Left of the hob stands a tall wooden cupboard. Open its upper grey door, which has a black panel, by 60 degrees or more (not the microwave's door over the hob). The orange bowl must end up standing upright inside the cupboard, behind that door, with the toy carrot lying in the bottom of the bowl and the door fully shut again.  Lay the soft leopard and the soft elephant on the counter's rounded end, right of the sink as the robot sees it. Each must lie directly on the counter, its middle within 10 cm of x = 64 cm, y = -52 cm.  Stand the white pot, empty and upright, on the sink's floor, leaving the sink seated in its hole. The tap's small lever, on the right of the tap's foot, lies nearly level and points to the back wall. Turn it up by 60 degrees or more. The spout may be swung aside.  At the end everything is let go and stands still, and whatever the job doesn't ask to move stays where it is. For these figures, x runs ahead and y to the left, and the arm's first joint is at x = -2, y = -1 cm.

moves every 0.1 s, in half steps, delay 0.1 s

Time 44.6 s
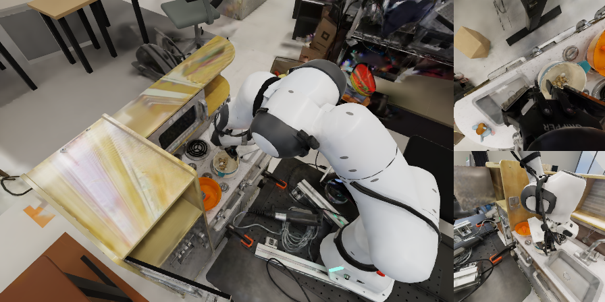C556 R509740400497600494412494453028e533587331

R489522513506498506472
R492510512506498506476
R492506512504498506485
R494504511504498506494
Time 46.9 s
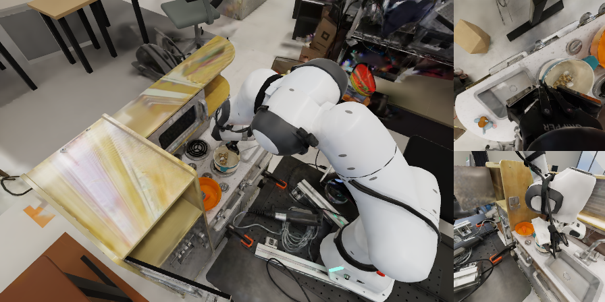C556 R509737405495600496413493452004e534587332

R505490491
R504496493
R503500497
hold
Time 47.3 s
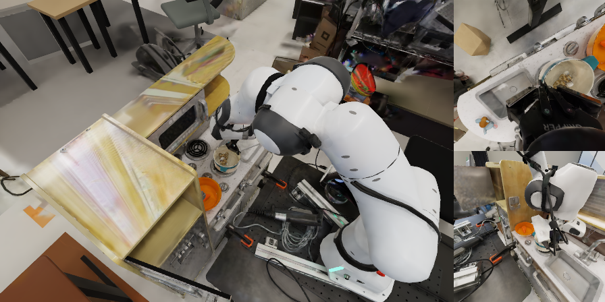C556 R509735404496600494412493453004e534586331

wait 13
R510504527502496501497
R521504551500494500497
R540506589500490500497
R555512618498486499497
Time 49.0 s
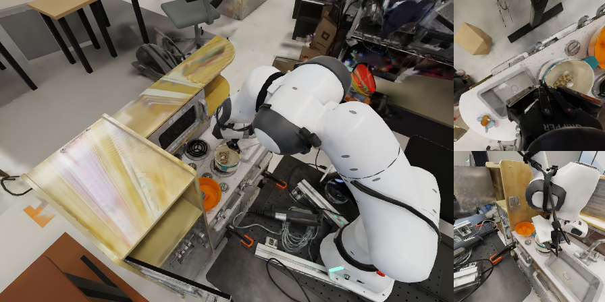C556 R511735407496600495412494452004e535586332

R564516636496484499497
R564522642496482499497
R560524641496482501497
R555528639496480501497
